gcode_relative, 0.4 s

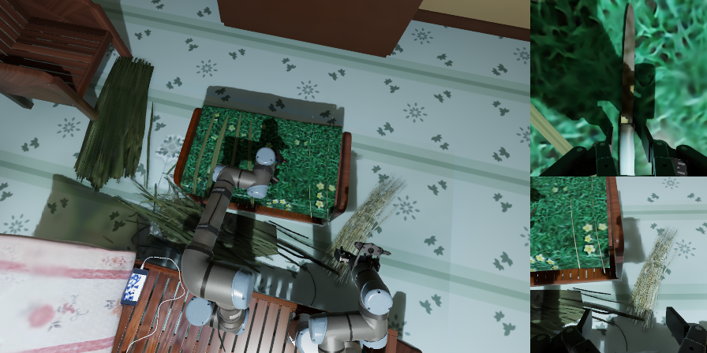R 372 -293 625, 46 1 -89, 1 -100 -1, 88. L 637 109 396, 0 -1 -100, -33 -94 0, 38. Camera 238 12 1696, 30 8 -95, 24 -97 0

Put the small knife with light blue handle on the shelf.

T2 G91 G1 X0.2 Y0.1 Z5.4 A0.0 B0.0 C0.0 S0.2
